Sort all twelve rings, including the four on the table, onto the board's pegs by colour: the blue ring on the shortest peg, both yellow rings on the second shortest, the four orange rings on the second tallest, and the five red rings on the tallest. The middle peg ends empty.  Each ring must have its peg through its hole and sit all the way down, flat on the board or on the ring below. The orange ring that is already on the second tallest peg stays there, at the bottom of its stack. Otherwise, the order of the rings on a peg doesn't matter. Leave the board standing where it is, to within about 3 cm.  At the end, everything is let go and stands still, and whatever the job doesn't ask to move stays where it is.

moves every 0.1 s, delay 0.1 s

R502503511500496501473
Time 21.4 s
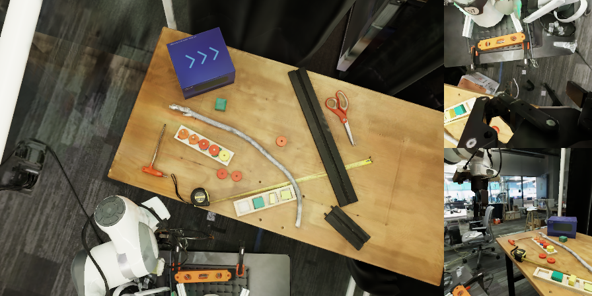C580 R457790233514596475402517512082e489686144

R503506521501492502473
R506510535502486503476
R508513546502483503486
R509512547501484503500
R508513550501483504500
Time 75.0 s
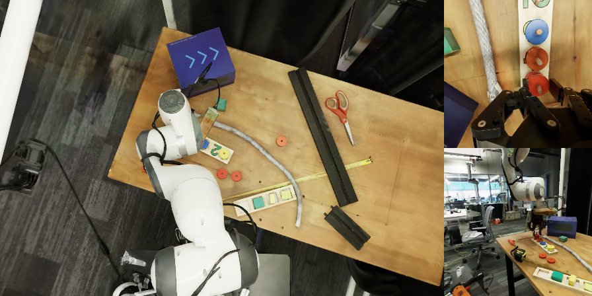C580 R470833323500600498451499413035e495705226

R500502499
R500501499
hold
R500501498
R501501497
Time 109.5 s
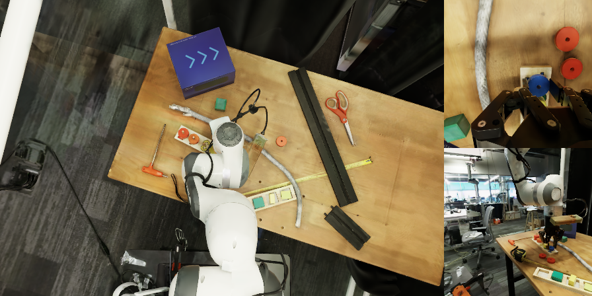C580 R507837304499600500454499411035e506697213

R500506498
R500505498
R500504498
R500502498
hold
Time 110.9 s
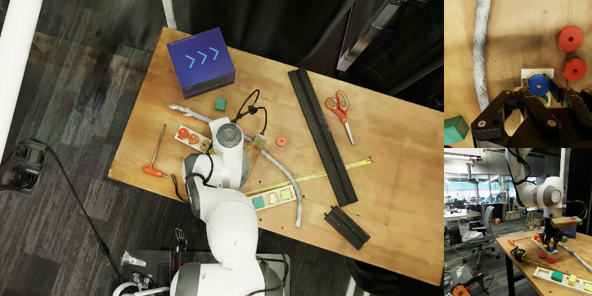C580 R507838304499600500454500411035e506697214

R500499497499501500520
R500492497499500500520
R500483500500500500511
R500467501
R500453500
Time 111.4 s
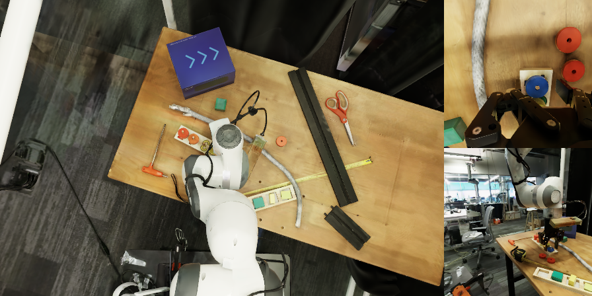C580 R507837304500600501454501411055e505696213

R509452500
R517457502
R528471505498500502500
R538483509498500503500
R531491509498500504500
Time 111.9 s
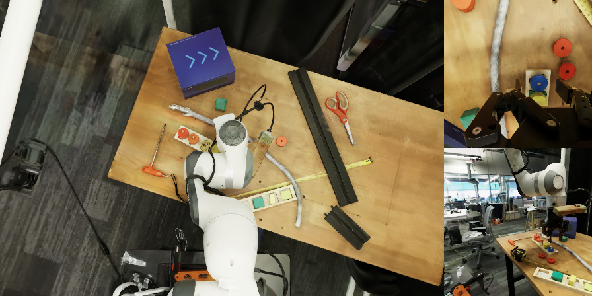C580 R515825304503600502453503412055e505693207

R532495512498500504500
R533498515498499504500
R538499518498499505500
R530500516498499505500
R532500517498499505500
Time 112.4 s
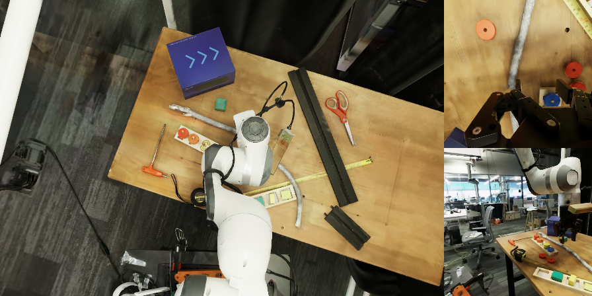C580 R530824307504600502452504412055e509694208

R533500518498499505500
R538499520498499505500
R531499518498499505500
R533500518498499505500
R535501519498499505500
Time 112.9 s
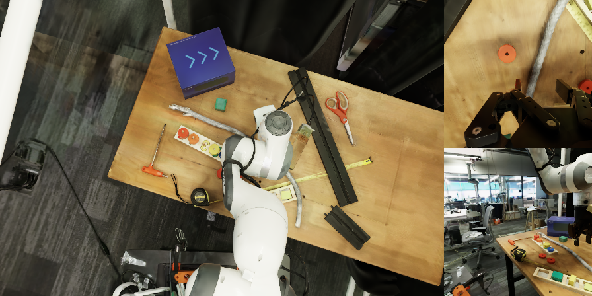C580 R543824310504600501451503413055e514697212

R530500518499499505500
R531508517499499505500
R528514516499499505500
R519514514499499505500
R511519512499499505500
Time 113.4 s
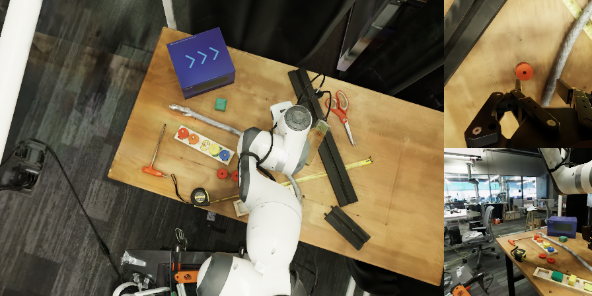C580 R555826313504600501451503413055e518701215

R504521511499499504500
R501521510499498504500
R501519510500498504500
R501517511501498503500
R502514511501498502500
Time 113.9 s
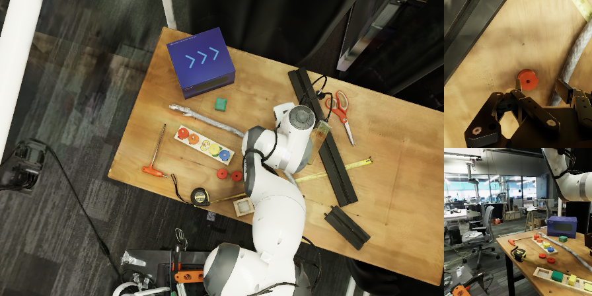C580 R556834313502600499451500413055e521705219

R502509511
R503508511
R503508510
R503509510
R503510510
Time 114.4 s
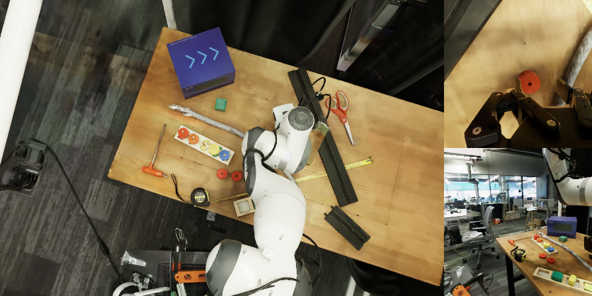C580 R555837313501600499451500413055e522707220

R503508510
R503505510
R503503510
R503502509
R502502508
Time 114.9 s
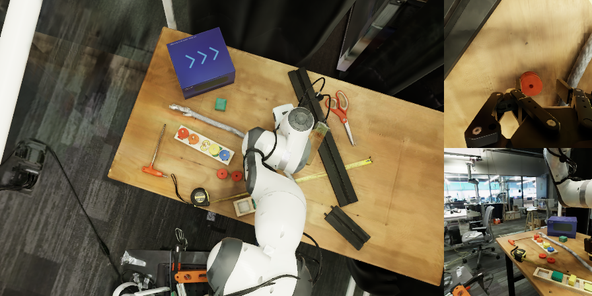C580 R556838314501600500451500413055e522708221

R501502505
R500501503
hold
R499498499
R498497498
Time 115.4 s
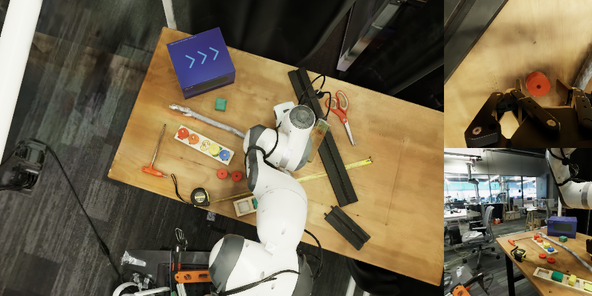C580 R557840316501600500452501412055e523710222

R498498497
R498498497
R498498497
R498498498
R498498499
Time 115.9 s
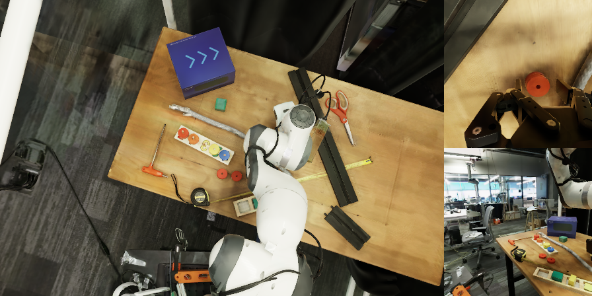C580 R557840316501600499452500412055e523710222

R498498499
R498498499
R499498499
R499498499
R499498499
R499499498
hold
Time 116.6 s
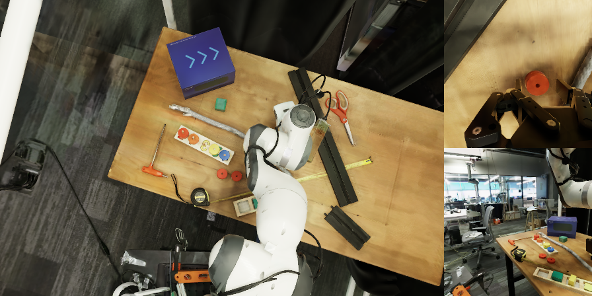C580 R556839316500600500452500412055e523710222

hold
R500500498
hold
R500500499500501501465
R500500500500501501464
R500500500500500500468
R500500501500500500478
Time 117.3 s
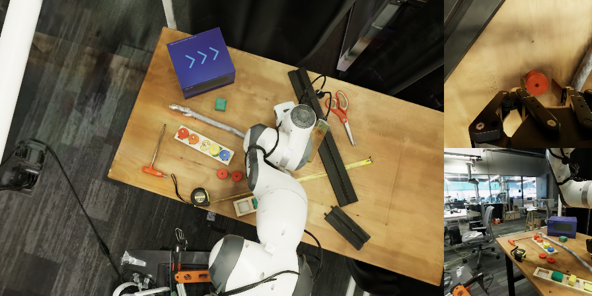C580 R556839316500600500452500413035e523709222

R500493501500500500485
R500486501500500500485
R501480501500500500485
R501477501
R498470501
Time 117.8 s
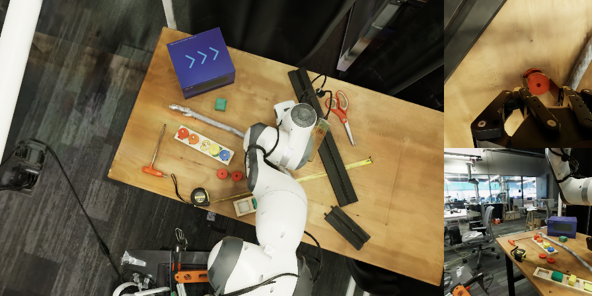C580 R556836316500600499452499412035e522708221

R495465501
R481467501
R469472501
R471482500
R465491499
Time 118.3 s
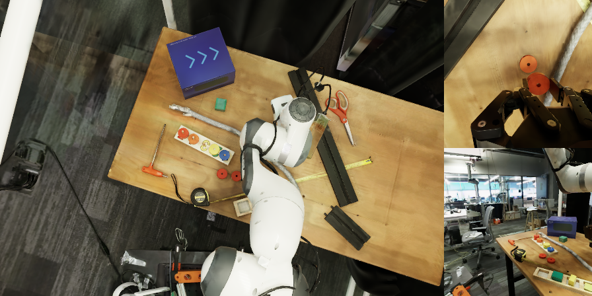C580 R549823317499600500453499412035e519703217

R461496499
R466499499
R463500500
R461500501501502498490
R457500502
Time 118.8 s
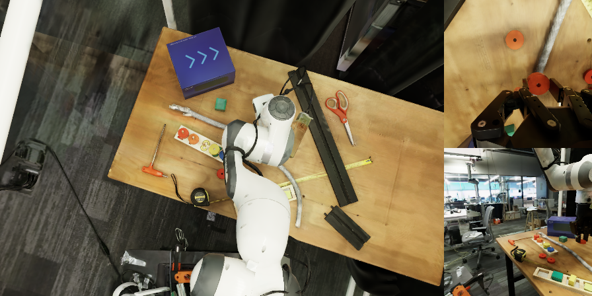C580 R535823316498600498454497411035e514700215

R468499503502502498490
R467499504503502498490
R466499505503502498490
R460500505503502498490
R469500505503502498490
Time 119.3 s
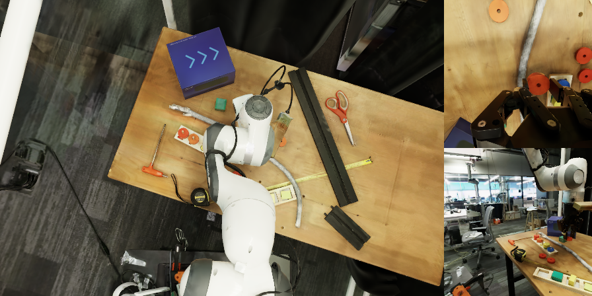C580 R520822316498600497454497411035e509698215

R467500505503502498490
R465500506503502498490
R459500506503502498490
R468500507503502498490
R467500507503502497490
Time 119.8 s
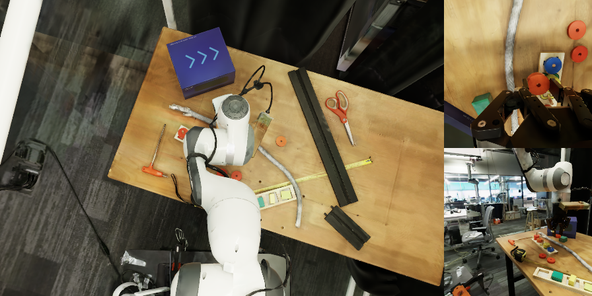C580 R505822316497600497455496411035e505697215

R466499507503502497490
R460500507503502497490
R470500507503502497490
R470500507503502497490
R473500507503502497490
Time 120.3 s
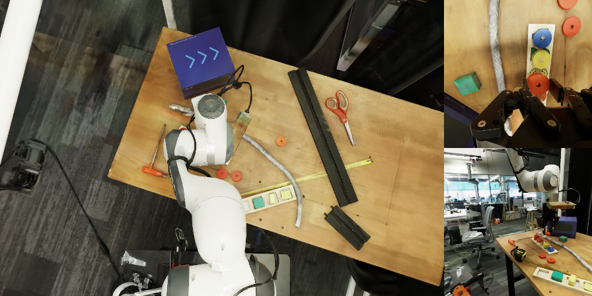C580 R491822316497600497455496411035e501697215

R473500508503501497490
R479500508503501497490
R483504508503501497490
R488506509503502497490
R490508509503502496490
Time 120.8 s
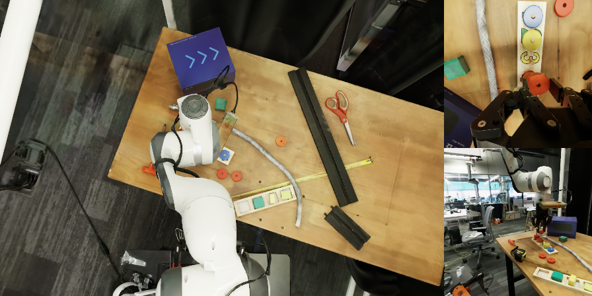C580 R482822316497600497455496411035e499697215

R491510510503502497490
R493510510504501497490
R497512511504501497490
R499514511503501497490
R500515511503501497490
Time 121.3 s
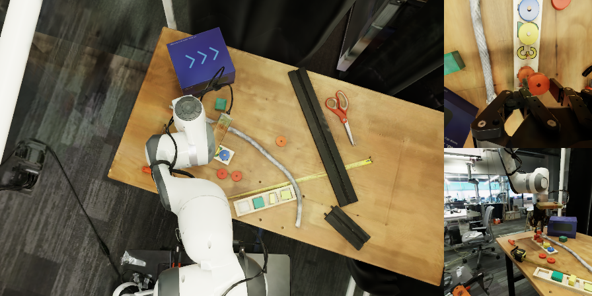C580 R479823315498600497455496411035e498698216

R501516512503501497490
R501514512503501498490
R501511512504502498490
R501509512504502497490
R501507512503502497490
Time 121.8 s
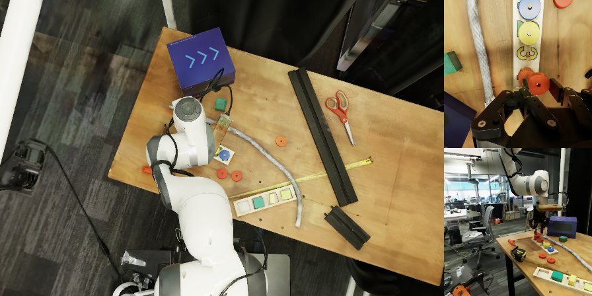C580 R479826315497600497455496411035e498698217

R502507511503501497490
R502506511503501497490
R501506510503501498490
R501504508
R501502506
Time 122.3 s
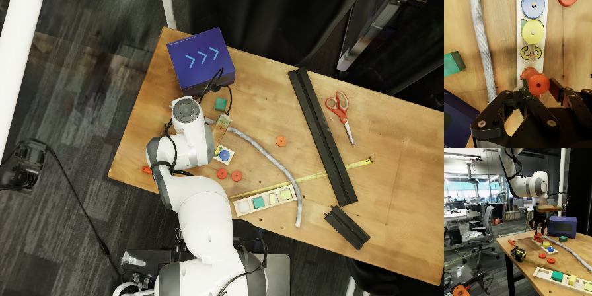C580 R479828317500600500454500411035e498699218

R501500504
R500499503
R500499502
hold
hold
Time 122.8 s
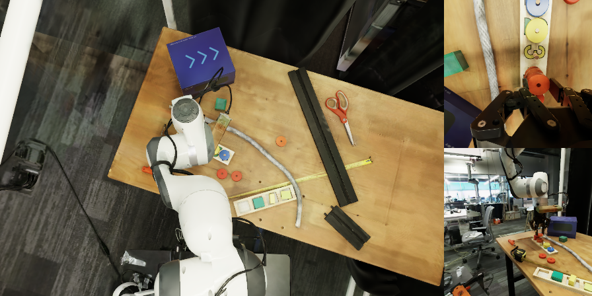C580 R479828318500600501453500412035e498700219

hold
hold
hold
R500500500
R499501500
hold
hold
R500501500
hold
R500501500
hold
R500501500
R500501500
R500501500
R500501500
R500502500
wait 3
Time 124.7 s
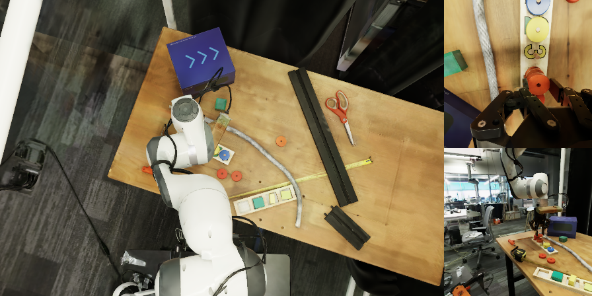C580 R479829318500600500453500411035e498700220

R500501500
R500502500
R500503500
R500505500
R500507500
R499509500
R499510500
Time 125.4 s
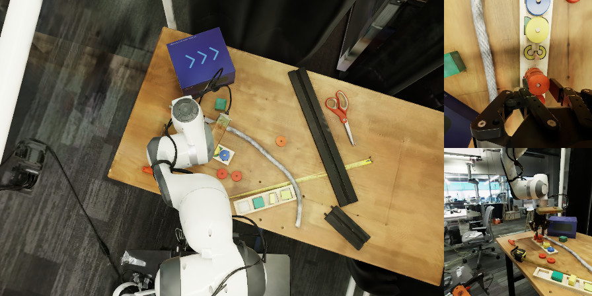C580 R479831318500600499453499411035e498701220

R499510500
R500508500
R500505500
R500503500
hold
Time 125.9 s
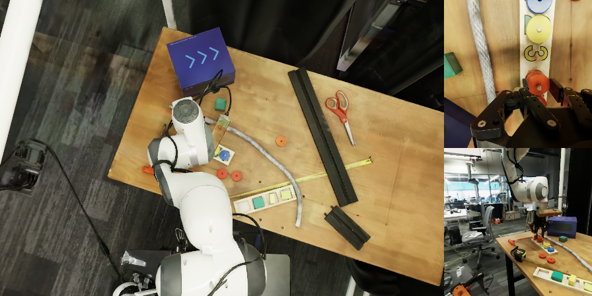C580 R479833318500600499453499411035e498702221

hold
hold
hold
hold
R500500498
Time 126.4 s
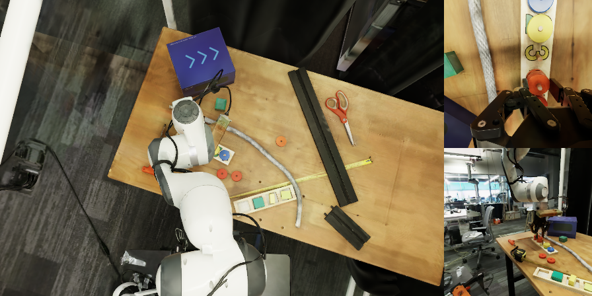C580 R479833318500600500453500411035e498702222

R500500498
R500500498500500500520
R500499498500500500520
R500492498500500500520
R500484498500500500511
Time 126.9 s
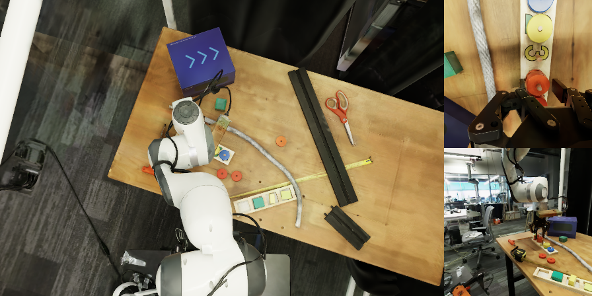C580 R479834318500600500453500411053e498702221

R506473499
R511464498
R524468496
R535475493
R544484491497500501500
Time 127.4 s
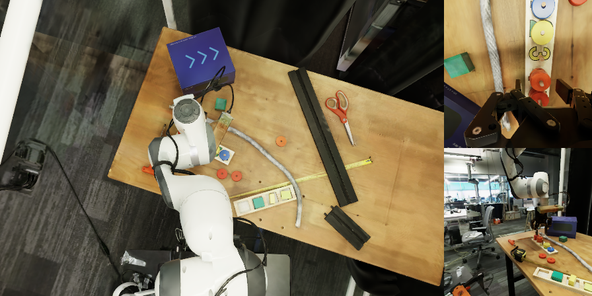C580 R484826320502600503453503412055e499699218

R548491490496499502500
R545494491496499503500
R544494491497499503500
R543493492497499503500
R543493493497499503500
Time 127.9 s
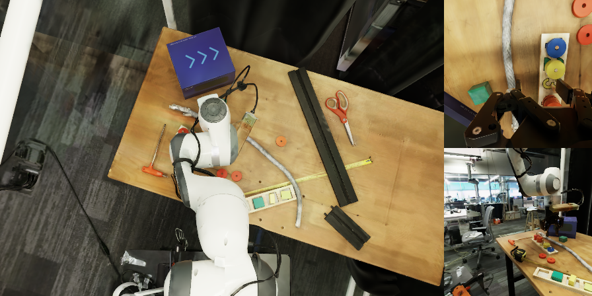C580 R503826319503600502452503412055e504698216

R531493493498499503500
R531492494498499504500
R533492495498499504500
R539492496498499504500
R531492497498499504500
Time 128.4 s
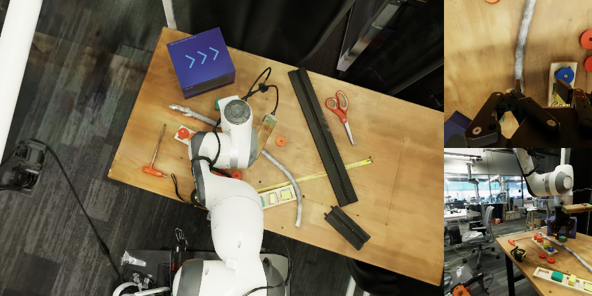C580 R518826317503600502452503413055e508698215

R533492499498499504500
R534492500498499504500
R539493501498499504500
R531494502498499504500
R532496503498499505500
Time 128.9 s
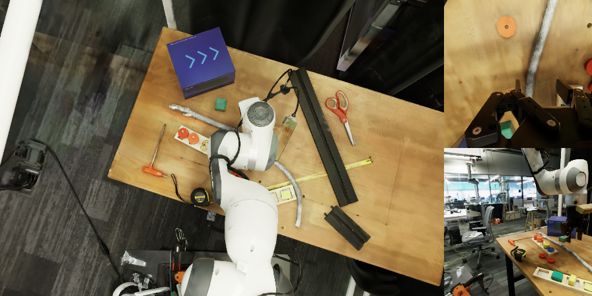C580 R533824316504600502451504413055e512699214

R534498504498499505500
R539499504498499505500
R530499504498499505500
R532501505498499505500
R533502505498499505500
